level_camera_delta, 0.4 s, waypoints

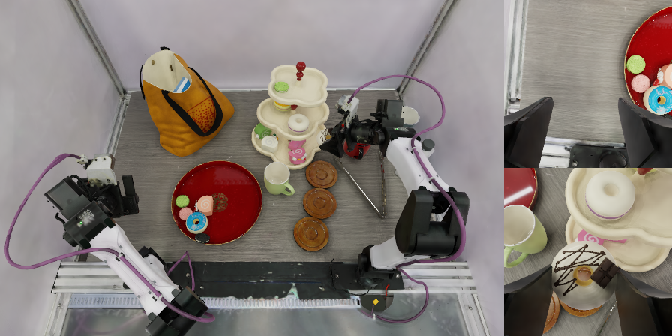R 218 767 543, -77 45 46, 52 3 85, 60. L -364 747 341, -6 64 76, 100 0 8, 71. Camera 961, -2 87 50, 100 2 0

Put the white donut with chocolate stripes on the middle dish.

R532484628518495525487 L500500500500500500501
